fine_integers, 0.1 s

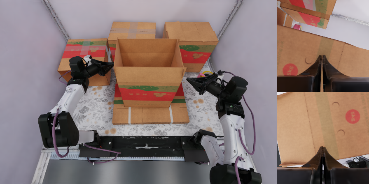R 257 -211 323, 76 64 -13, -18 1 -98, 0. L 381 189 301, 71 -68 -17, 25 1 97, 0. Camera -113 29 855, 49 2 -87, 0 -100 -2
25659,-21110,32313,-15284,8248,-5546,0,38134,18948,30062,15555,8388,4495,0

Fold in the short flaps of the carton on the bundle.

28792,-20432,36324,-15960,7055,-5277,0,35549,18486,34676,16262,7083,4216,0
